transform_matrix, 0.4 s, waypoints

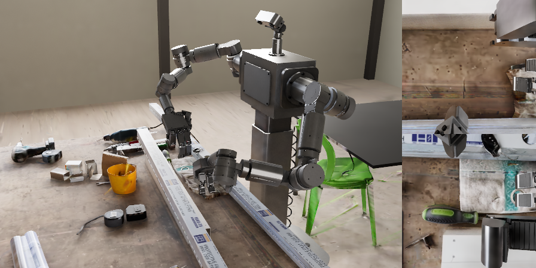R 348 -202 89, -26 -20 -95, -50 -81 31, 91, tips -59 -44 148, -87 -147 147, -64 -167 144, -6 -90 63. L 348 220 59, -24 41 -88, 41 -78 -48, 95, tips -60 65 140, -78 163 130, -68 209 124, -11 105 33. Camera 943 1678 861, -32 -88 -34, -94 34 0
right matrix: 0.827 -0.500 -0.255 0.348 -0.551 -0.810 -0.201 -0.202 -0.106 0.307 -0.946 0.089; gripper: 0.091; thumb: -0.059 -0.044 0.148; index: -0.087 -0.147 0.147; middle: -0.064 -0.167 0.144; ring: -0.006 -0.090 0.063
left matrix: 0.880 0.408 -0.243 0.348 0.474 -0.778 0.412 0.220 -0.021 -0.477 -0.878 0.059; gripper: 0.095; thumb: -0.060 0.065 0.140; index: -0.078 0.163 0.130; middle: -0.068 0.209 0.124; ring: -0.011 0.105 0.033

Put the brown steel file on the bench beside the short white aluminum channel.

right matrix: 0.826 -0.501 -0.258 0.348 -0.552 -0.809 -0.199 -0.202 -0.109 0.307 -0.945 0.089; gripper: 0.092; index: -0.087 -0.146 0.147; middle: -0.063 -0.166 0.144; ring: -0.006 -0.090 0.064
left matrix: 0.875 0.415 -0.248 0.348 0.483 -0.772 0.413 0.224 -0.020 -0.481 -0.876 0.058; thumb: -0.060 0.065 0.141; middle: -0.068 0.210 0.124; ring: -0.011 0.105 0.032
